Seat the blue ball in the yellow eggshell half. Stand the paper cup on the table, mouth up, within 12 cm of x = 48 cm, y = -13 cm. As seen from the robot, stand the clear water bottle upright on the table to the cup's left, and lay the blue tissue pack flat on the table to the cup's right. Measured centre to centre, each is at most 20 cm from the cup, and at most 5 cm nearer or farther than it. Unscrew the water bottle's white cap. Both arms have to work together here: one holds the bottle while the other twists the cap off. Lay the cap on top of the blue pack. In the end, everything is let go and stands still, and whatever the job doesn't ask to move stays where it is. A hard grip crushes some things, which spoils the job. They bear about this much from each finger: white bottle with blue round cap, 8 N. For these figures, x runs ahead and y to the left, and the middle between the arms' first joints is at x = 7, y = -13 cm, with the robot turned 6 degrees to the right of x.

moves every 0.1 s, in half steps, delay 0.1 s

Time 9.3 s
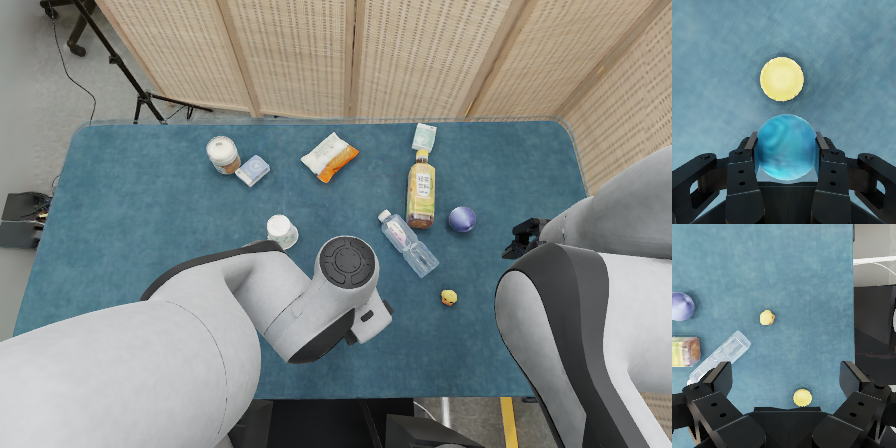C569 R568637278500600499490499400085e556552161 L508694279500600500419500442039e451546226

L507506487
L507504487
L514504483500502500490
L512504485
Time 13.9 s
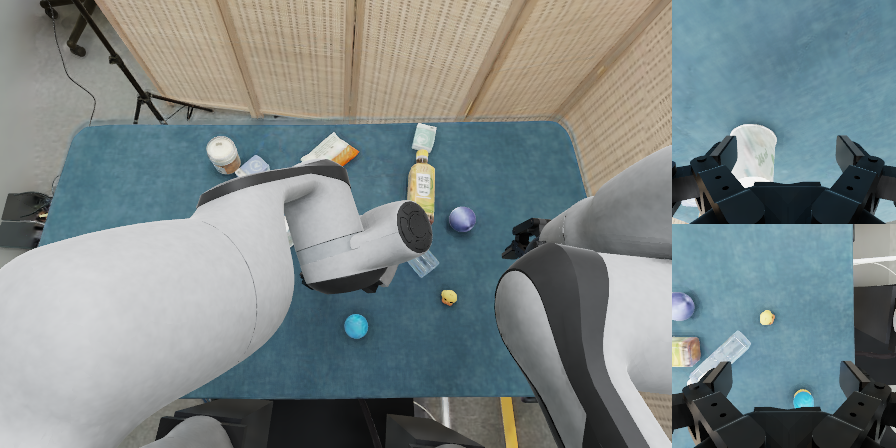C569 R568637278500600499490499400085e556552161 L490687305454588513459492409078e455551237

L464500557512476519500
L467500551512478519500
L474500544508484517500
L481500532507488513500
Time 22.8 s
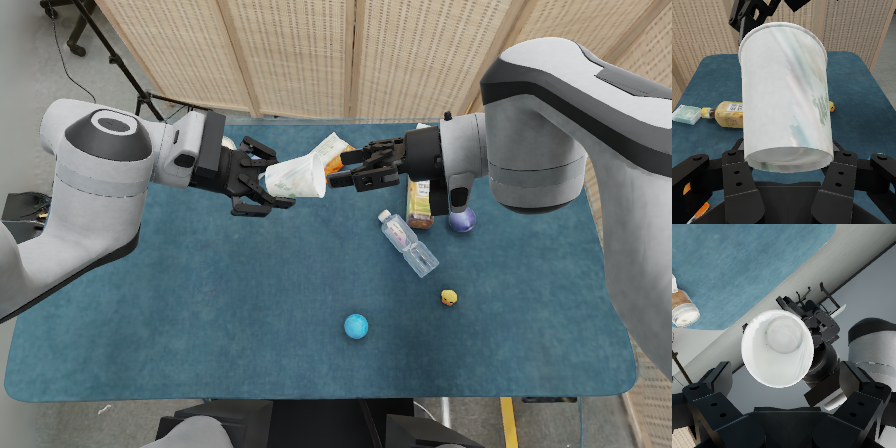C569 R501626322406535502477441422085e560545216 L485643322587549499498501400047e433544224

L504490500499500488500
hold
hold
hold
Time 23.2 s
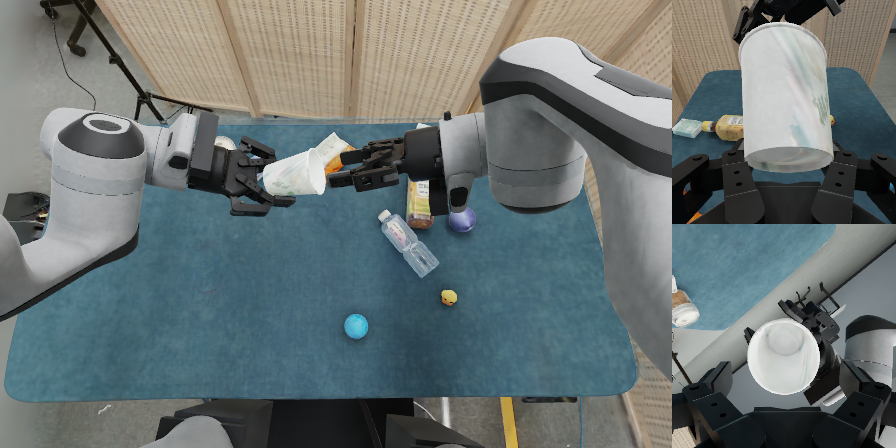C569 R500626322406535502477441422085e559545216 L485641323591542499498501400047e433545226

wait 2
R480510502
R462516502
R464516500
R474510501
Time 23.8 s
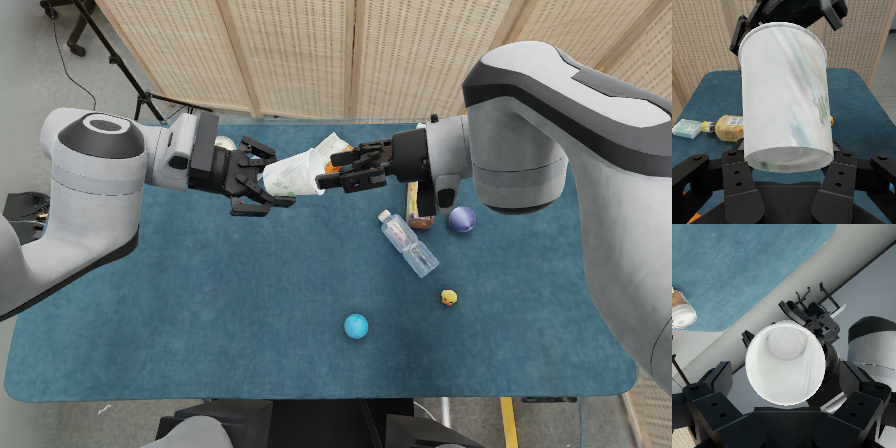C569 R495628322406535502477441423085e558546217 L485641322591542498498501400047e433545226

R484506502
R476508502
R482508500
R490504501
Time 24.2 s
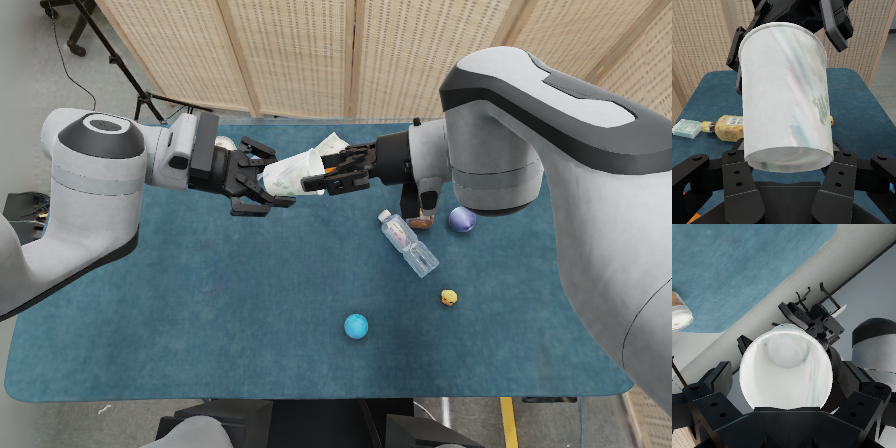C569 R490630322406535502477441423085e557546219 L485641322591542498498501400047e433545226

R494504501
R488506501
R484506500
R486504501
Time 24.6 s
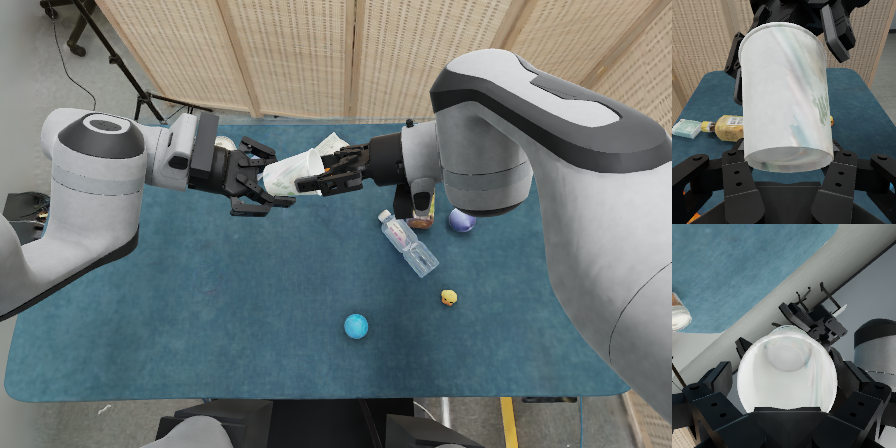C569 R488631323406535502477441423085e557546219 L485641322591542498498501400047e433545226

R488504501
R494504501
hold
hold
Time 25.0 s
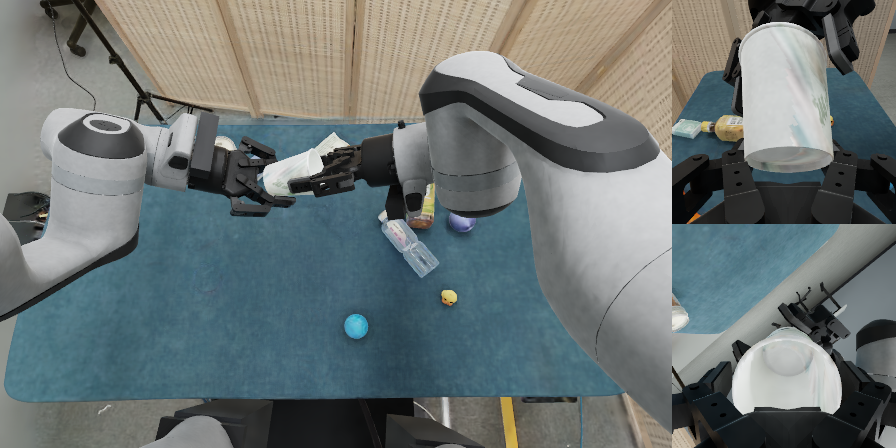C569 R486632323406535502477441423085e556547220 L485641322591542498498501400047e433545226

hold
hold
R502500498500500502477
R502500498500500502477
R502500498500500502480
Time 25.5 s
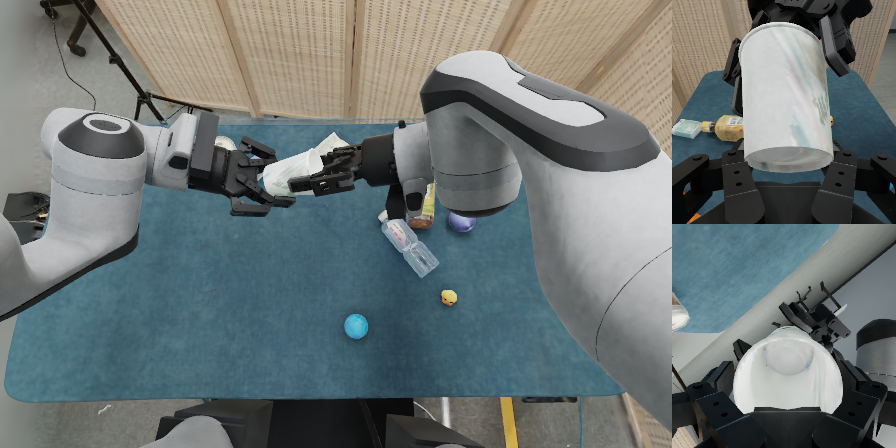C569 R486632323406534502477441423077e556547220 L485641322591542498498501400047e433545226

R500500500500500500489
hold
hold
hold
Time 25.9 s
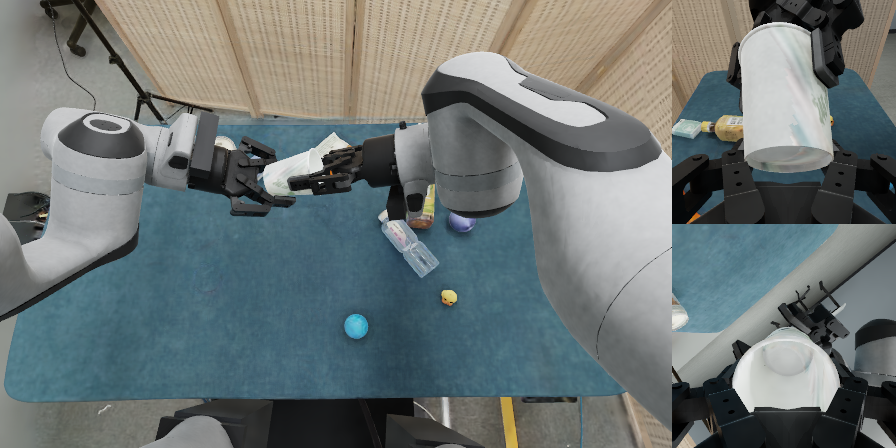C569 R486632323406534502477441423062e556547220 L485641322591542498498501400047e433545226

hold
L500500500500500500532
L500500500500500500532
L476488502500500500529
L450478501500500500520
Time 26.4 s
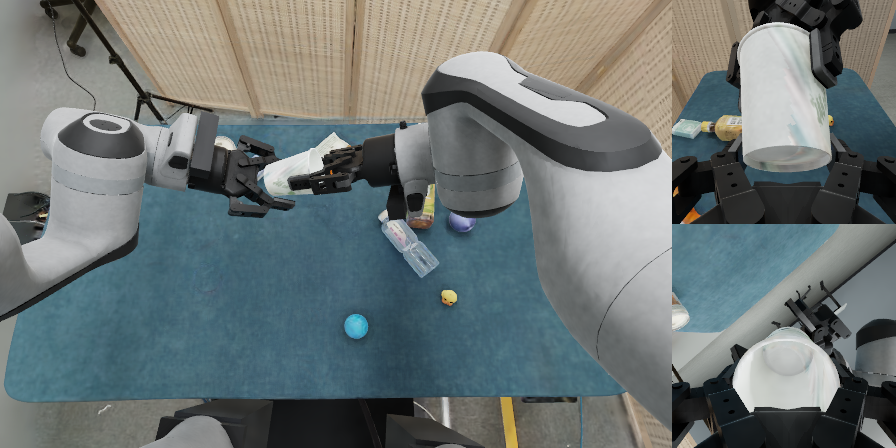C569 R486632323406534502477441423062e556547220 L485641322591542498498501400063e433545226

L432468501498500500511
L436470498
R512514497503494490500 L443478503
R525530494506490478500 L439484506
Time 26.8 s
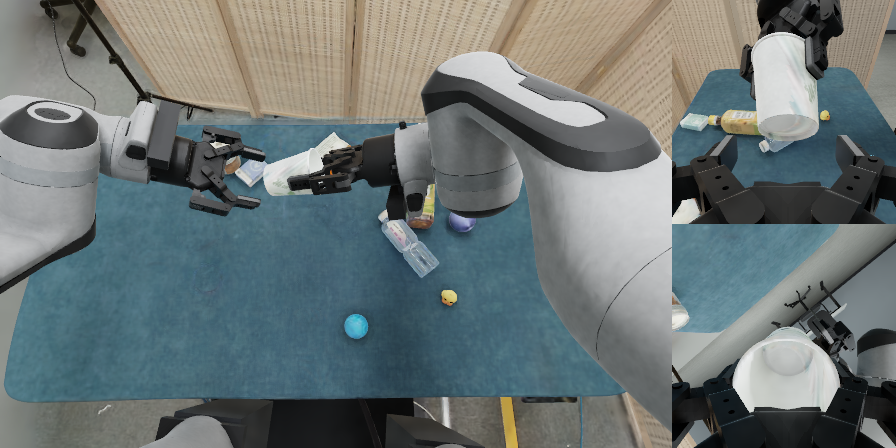C569 R487632322406535502477442422062e556547220 L472636323591543498498500400078e431545224

R518550496507488469500 L435492508
R503562494507486467500 L435496510
R490570495509484465500 L439500512
R492570497509486465500 L437498512
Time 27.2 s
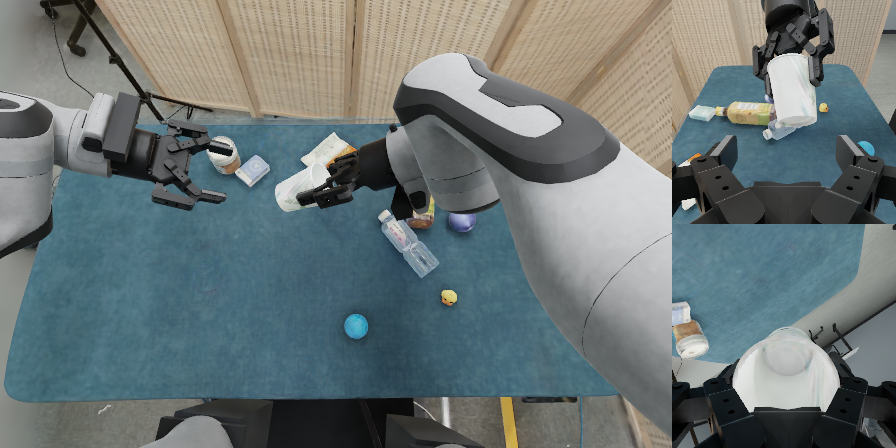C569 R489643321417555496473452416062e555547222 L458634325590543498498500400078e429545227

R500566498509488465500 L435498512
R499566494509486465500 L435498512
R497568494507486465500 L463500506
R496568496508486463500 L492500501
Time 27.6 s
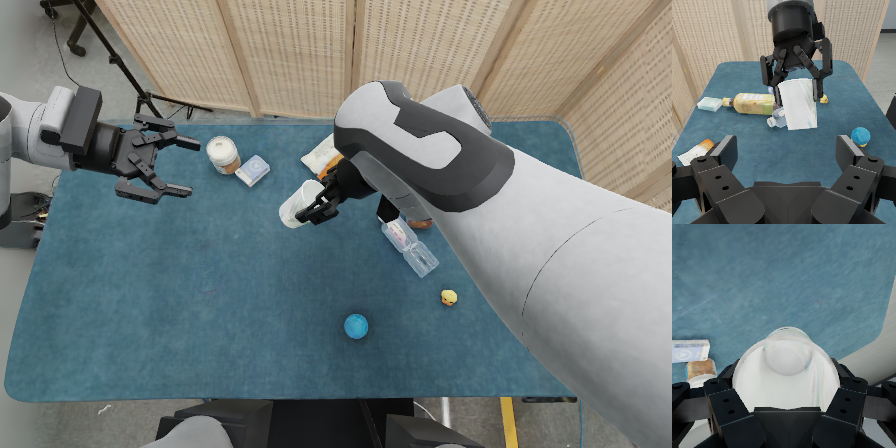C569 R488657320434575492472466410062e551549225 L445634327591542498498500400078e427547232

R498566498510486463500 L508500499
R496566498509486465500
R498568496509486465500
R500568498509486465500
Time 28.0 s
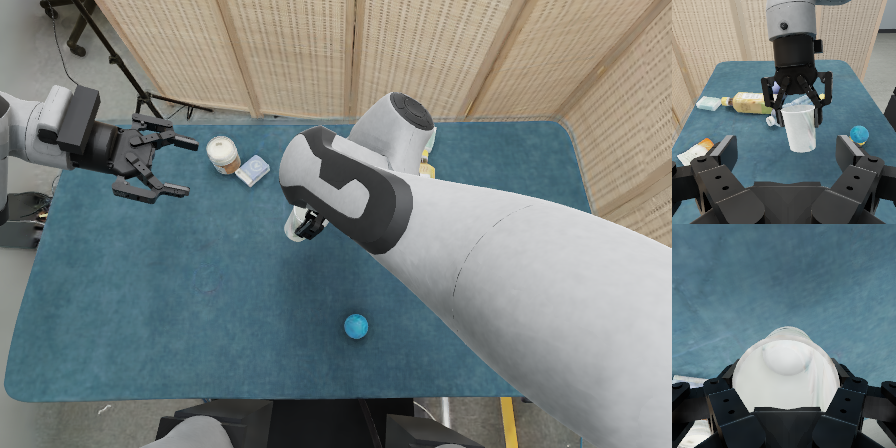C569 R487672319457590492475480405062e546551229 L445634327591542498497500400078e427547234

R498566498510486463500
R498564498510488463500
R500562500509488467500
R502554500509490473500
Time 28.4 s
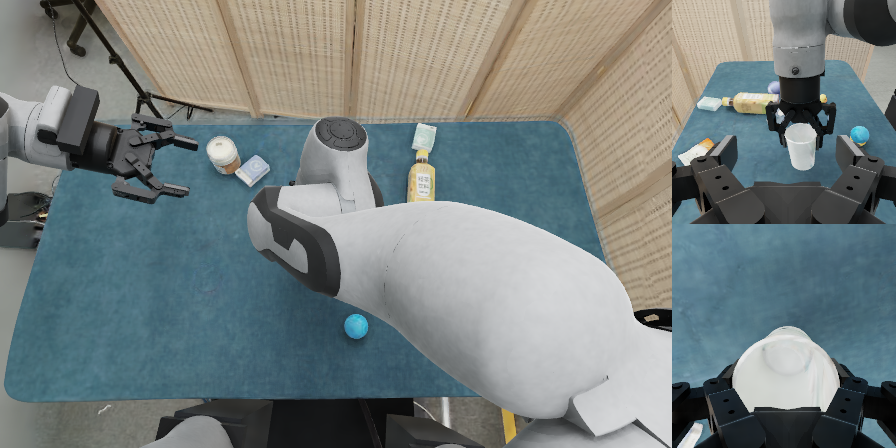C569 R486686317482598495481492402062e539555234 L445634327591542498498500400078e427547233

R506532505506494482500
R504526502503496486500
R502524502503496488500
R502530500503496488500
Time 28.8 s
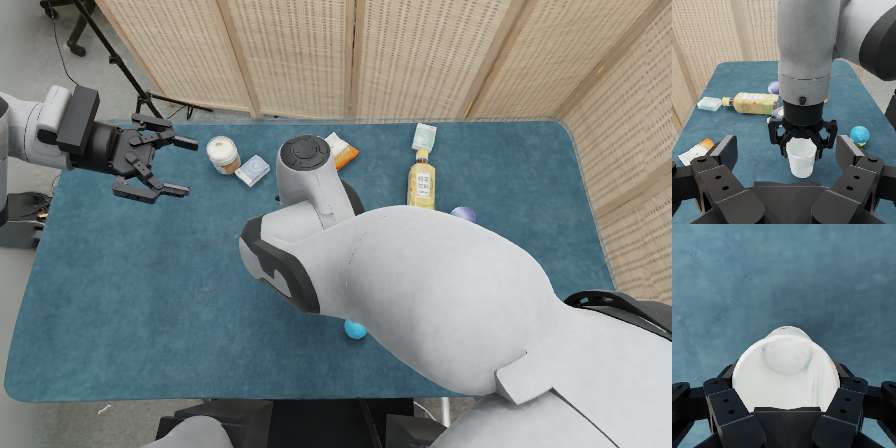C569 R486693317495600499486498401062e534558237 L445634327591542498498500400078e427547233

R500520502503498494500
R504512502
R506510505
R502516502
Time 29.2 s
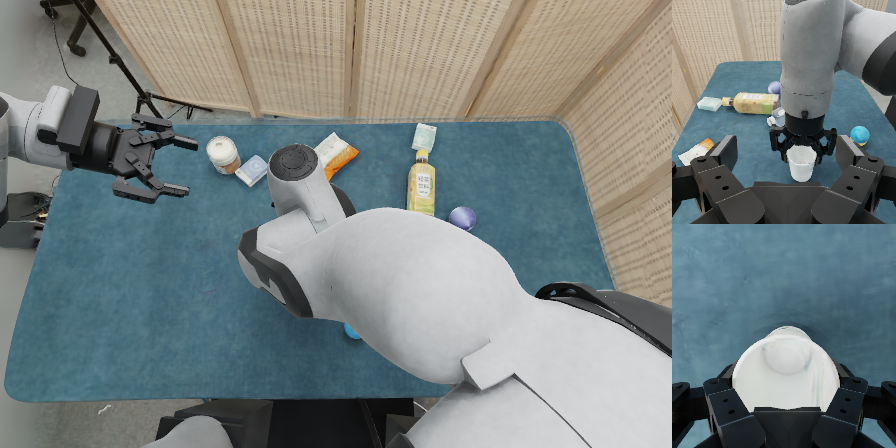C569 R486697317499600500487499401062e532560239 L445634327591542498498500400078e427547233

R502518502
R502514500
R500512500500498498500
R500508500
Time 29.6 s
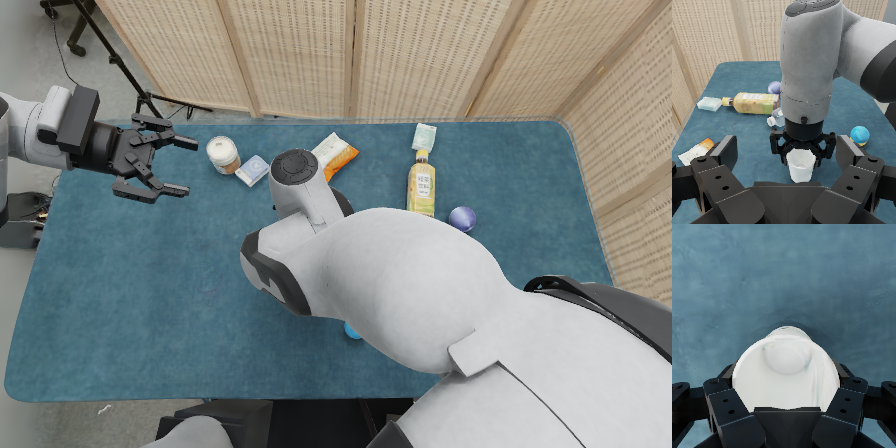C569 R486700317499600500487500401062e531562240 L445634327591542498498500400078e427547233

R500504502
hold
hold
hold
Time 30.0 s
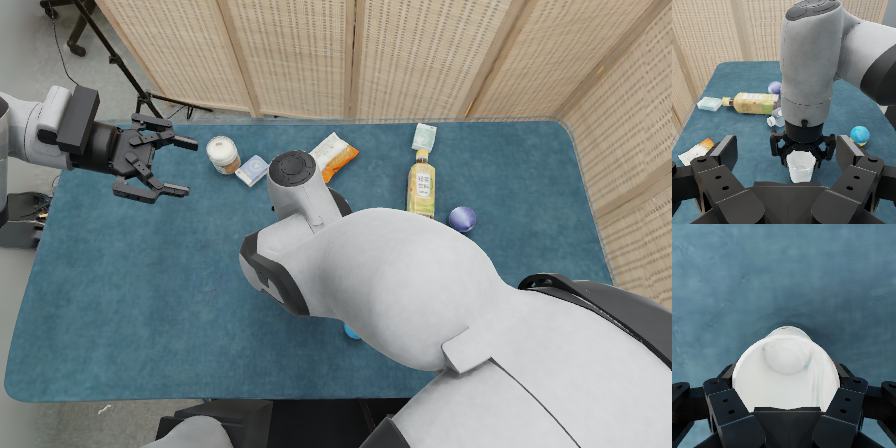C569 R486701317500600500488500401062e530562240 L445634327591542498498500400078e427547233

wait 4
R502500500500500500523 L503524514507506513507
R502500500500500500523 L505548529511512527507
R500500500500500500520 L510560539513516535505
R500500500500500500512 L508558539513516533500
